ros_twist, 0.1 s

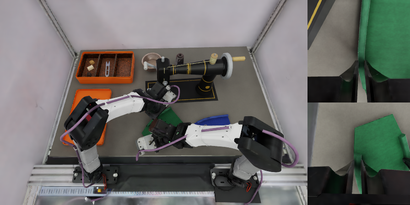R 160 17 30, 16 45 -88, 89 31 32, 12. L 282 40 30, 25 -28 -93, -73 -68 1, 10. Camera -100 10 858, 49 4 -87, 2 -100 -4

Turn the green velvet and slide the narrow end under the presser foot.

right_twist: {linear: {x: -0.005, y: 0.003, z: 0.002}, angular: {x: 0.02, y: 0.01, z: 0.01}}
right_gripper: {position: 0.001}
left_twist: {linear: {x: 0.000, y: 0.006, z: 0.002}, angular: {x: -0.02, y: 0.02, z: 0.02}}
left_gripper: {position: 0.000}
